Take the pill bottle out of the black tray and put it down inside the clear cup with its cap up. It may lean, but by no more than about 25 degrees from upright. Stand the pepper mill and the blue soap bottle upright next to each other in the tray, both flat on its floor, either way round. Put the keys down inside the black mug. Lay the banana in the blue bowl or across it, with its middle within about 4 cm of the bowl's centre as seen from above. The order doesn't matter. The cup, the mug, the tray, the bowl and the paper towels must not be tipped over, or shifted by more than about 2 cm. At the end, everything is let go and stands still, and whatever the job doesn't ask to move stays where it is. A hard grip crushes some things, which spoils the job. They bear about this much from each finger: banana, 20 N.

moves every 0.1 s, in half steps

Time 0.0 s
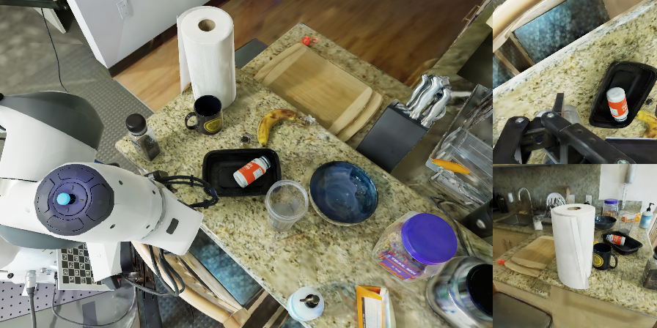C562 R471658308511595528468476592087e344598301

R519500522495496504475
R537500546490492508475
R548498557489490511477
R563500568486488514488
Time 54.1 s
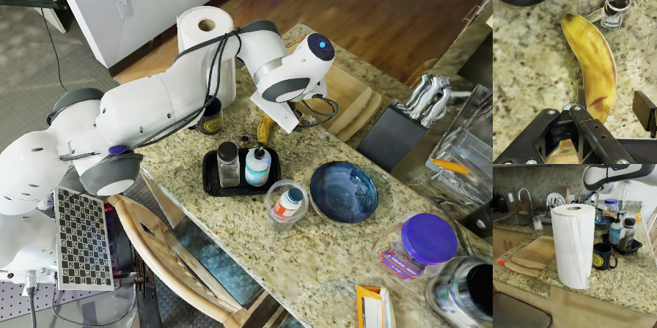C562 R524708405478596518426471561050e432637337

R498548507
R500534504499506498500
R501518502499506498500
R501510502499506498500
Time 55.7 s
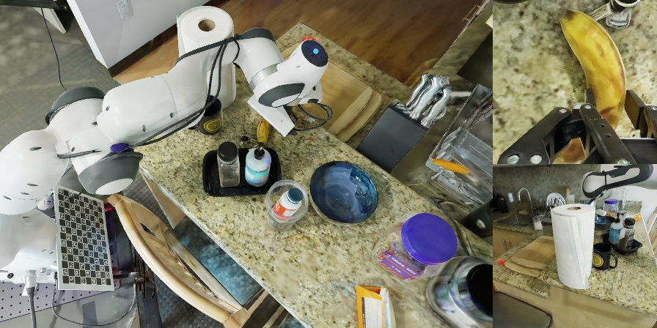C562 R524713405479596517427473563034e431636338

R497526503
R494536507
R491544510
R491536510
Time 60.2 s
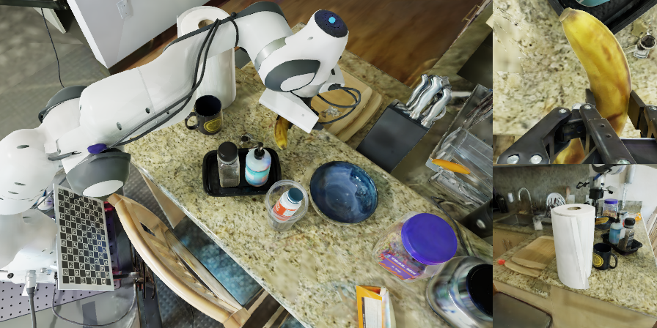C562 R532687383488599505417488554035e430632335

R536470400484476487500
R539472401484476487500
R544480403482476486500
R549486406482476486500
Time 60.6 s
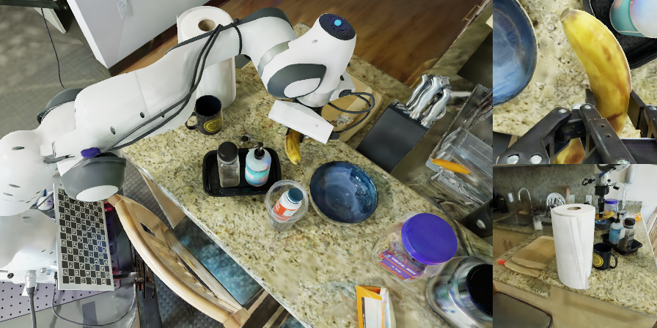C562 R538684370494600497411496546035e430631332

R552492409483476483500
R562504416485476482500
R569516417485476482500
R570526421485476484500
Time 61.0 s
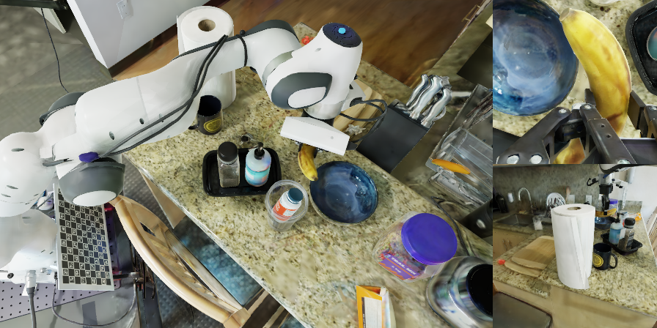C562 R544684359500600490408504539035e430631330

R572538427485476484500
R576546430485478484500
R576548432485478484500
R573554435485478484500
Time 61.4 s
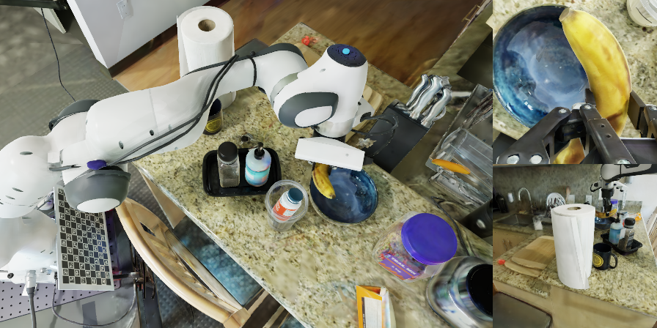C562 R555690348508598484405513529035e433635328

R570560438485478484500
R564560445486480486500
R545544461490484491500
R530544478493488494500
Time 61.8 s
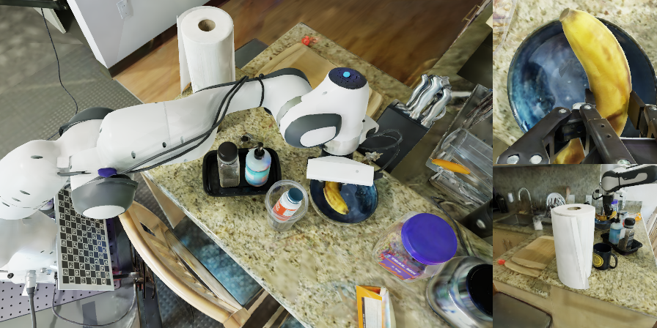C562 R562698341514597480404518523035e435638327

R519540488496490495500
R514542492496492495500
R510540494496492495500
R510536492496494495500
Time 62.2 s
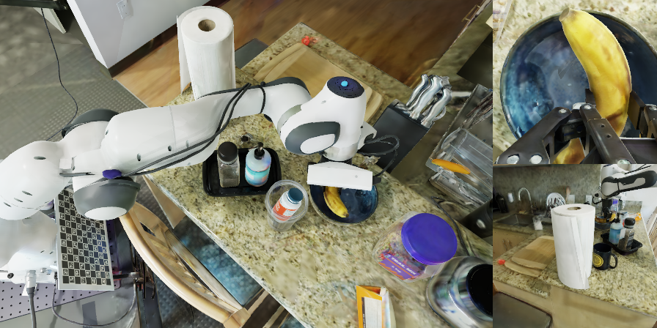C562 R563703340514597480404519521035e436639327

R508524493498494494500
R507520491498496494500
R507518491498496494500
R505518492
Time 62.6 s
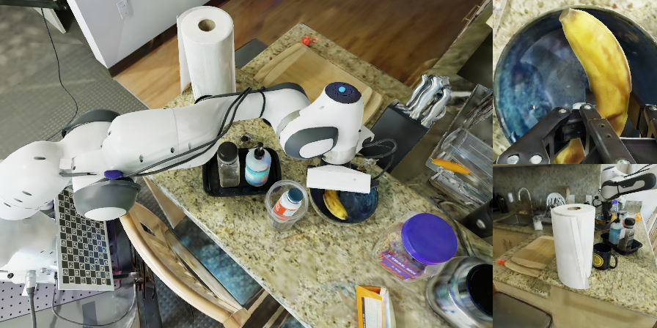C562 R564708340515597480404519520035e436639327

R503518492
R503520492
R503514492
R503508492
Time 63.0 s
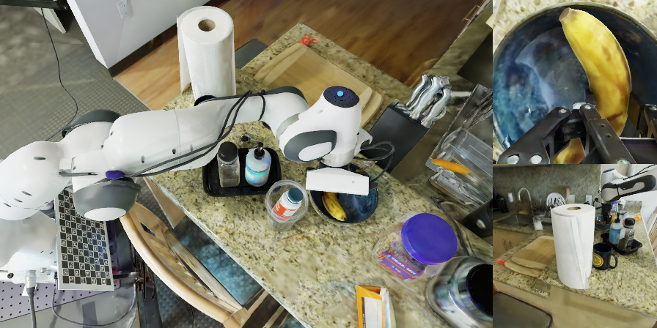C562 R564710340515597480404519520035e436639326

R503504492
R504502494
R502500495
hold
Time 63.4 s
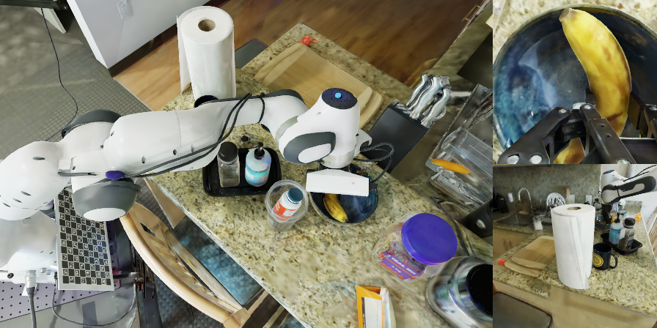C562 R565711339517596479404521519035e436639326

R496496500
R496496501
R496496501
hold
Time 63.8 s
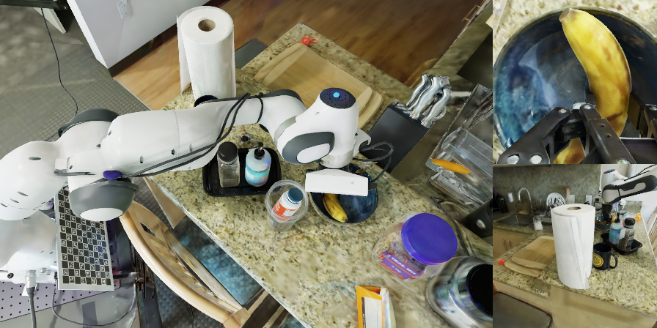C562 R564710339518596479404522519035e435638326

hold
hold
hold
hold
R503502501500500500519
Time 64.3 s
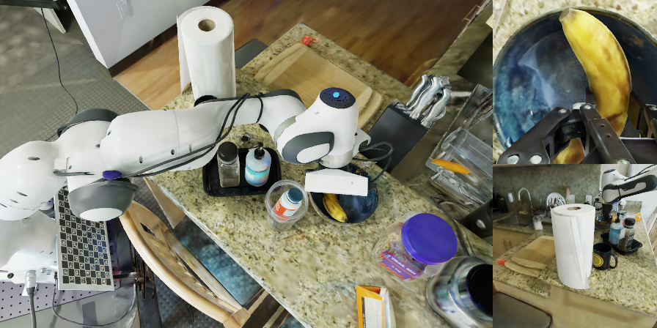C562 R564710339517596479404521519036e435637326

R503502501500500500519
R503502501500500500517
R503502501500500500507
hold
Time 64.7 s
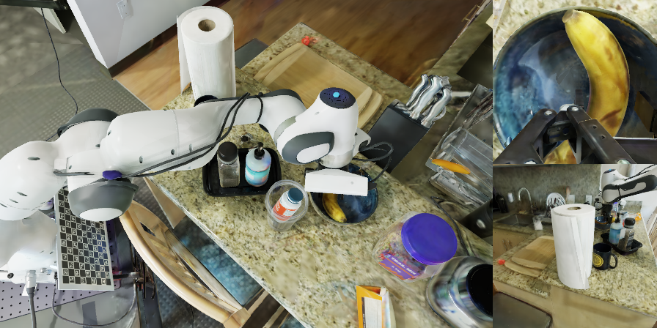C562 R564710339517596479404521519054e435637326

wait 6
R498468507
R492434512
R482394520
R469366525500502504500
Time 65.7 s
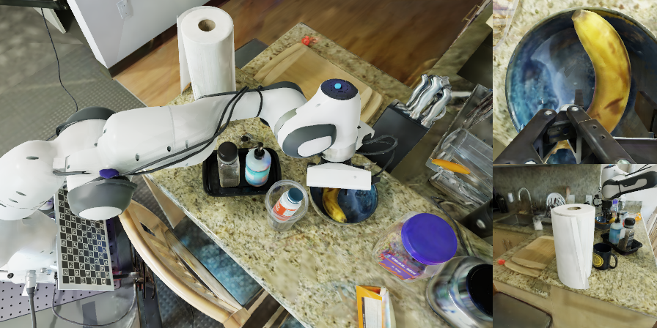C562 R565702341519596479405523519054e434636326

R448364531500516506474
R430376536502528506474
R418402538503542507476
R413422536505548507487
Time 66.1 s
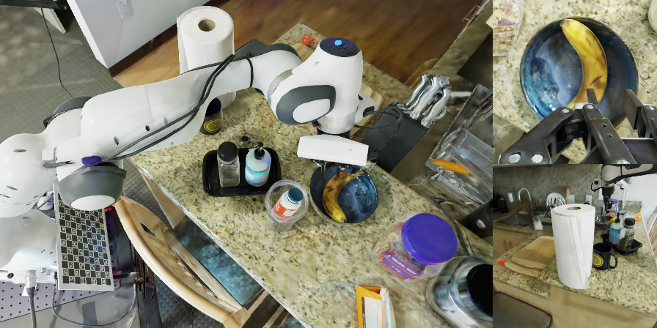C562 R557683346516596477408522532029e431632329

R412432532505552507500
R410434529505554507500
R410438529505554507500
R413442530505554507500
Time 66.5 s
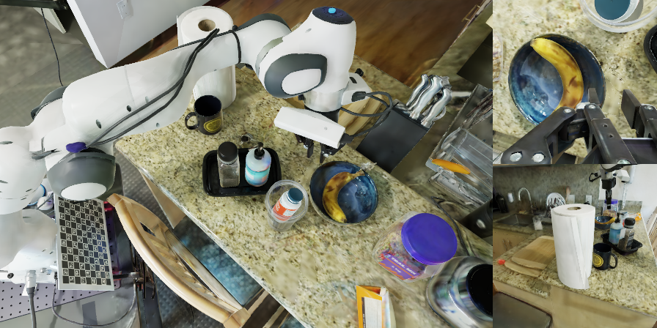C562 R546674351508597476420521556028e427628332

R417456535505554507500
R421466539505554507500
R427484544505554507500
R433494548505554507500
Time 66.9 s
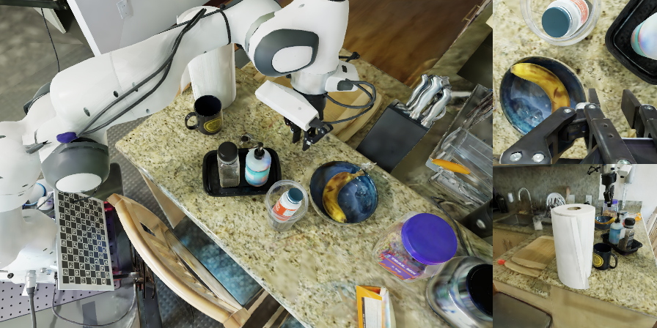C562 R536669357501597477438519576028e425626334

R437506553505554507500
R439514554505554507500
R443526559505554507500
R447536562505554507500
